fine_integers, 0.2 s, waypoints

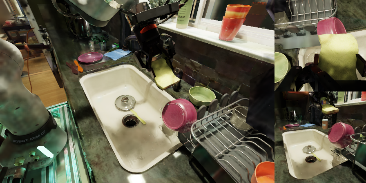R 444 -112 222, 12 -62 -77, -98 6 -20, 66. Camera 180 -415 452, 37 69 -62, 88 -48 0
44374,-11234,22226,17674,-20051,8221,6624

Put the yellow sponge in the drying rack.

46778,-20124,23579,17114,-20398,7802,2638
